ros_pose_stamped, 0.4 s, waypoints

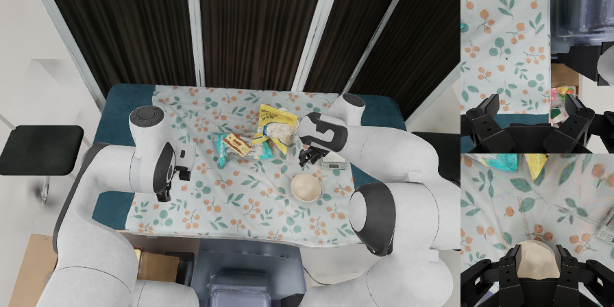R 517 -230 124, -12 18 -98, 41 -89 -21, 44. L 325 241 295, -4 1 -100, -100 4 4, 85. Camera -20 57 1113, 49 1 -87, 4 -100 1
right_pose: {position: {x: 0.5173, y: -0.2300, z: 0.1242}, orientation: {x: -0.971, y: -0.213, z: 0.039, w: 0.099}}
right_gripper: {position: 0.0442}
left_pose: {position: {x: 0.3255, y: 0.2413, z: 0.2947}, orientation: {x: 0.692, y: -0.721, z: -0.018, w: 0.008}}
left_gripper: {position: 0.0849}

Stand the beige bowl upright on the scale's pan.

right_pose: {position: {x: 0.4755, y: -0.2834, z: 0.1075}, orientation: {x: -0.972, y: -0.201, z: 0.026, w: 0.118}}
right_gripper: {position: 0.0446}
